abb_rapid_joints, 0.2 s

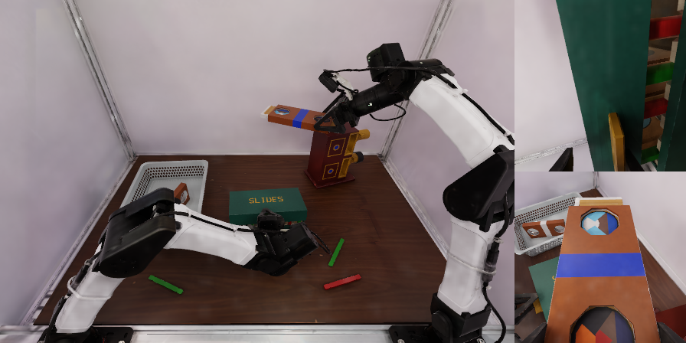R joints 16 112 129 -64 -38 -33, 427 -171 348, 36 74 -58, 90 -44 0, 79. L joints -73 130 88 -13 -72 42, 293 -16 100, 96 11 -26, -27 9 -96, 39. Camera -176 10 659, 77 0 -63, 0 -100 0
T_ROB_R: MoveAbsJ [15.8,111.5,128.9,-64.3,-37.7,-32.8], vmax, fine, tool0;
T_ROB_R: g_MoveTo 78.7;
T_ROB_L: MoveAbsJ [-73.1,130.0,87.7,-13.1,-72.2,42.4], vmax, fine, tool0;
T_ROB_L: g_MoveTo 38.5;

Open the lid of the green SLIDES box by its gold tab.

T_ROB_R: g_MoveTo 37.4;
T_ROB_L: MoveAbsJ [-70.1,124.6,92.0,-11.6,-68.2,49.7], vmax, fine, tool0;
T_ROB_L: g_MoveTo 38.0;
